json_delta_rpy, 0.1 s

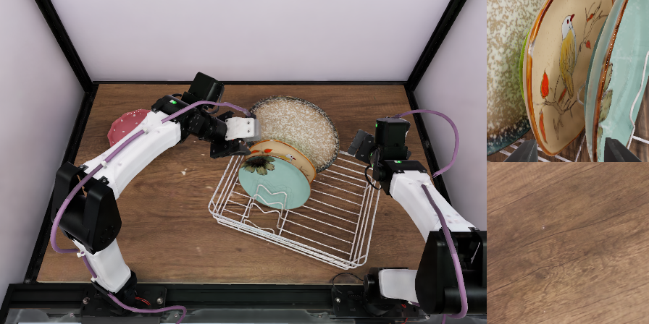R 365 -340 158, 72 -22 -66, -40 -90 -15, 88. L 328 7 218, 13 -67 -73, -98 0 -18, 31. Camera -178 7 935, 54 1 -84, 0 -100 -1

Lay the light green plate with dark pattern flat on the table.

{"left": {"position": {"x": -1.1, "y": -1.5, "z": -0.1}, "rotation": {"roll": 0.2, "pitch": -0.1, "yaw": -0.4}, "grip": 0.37}}
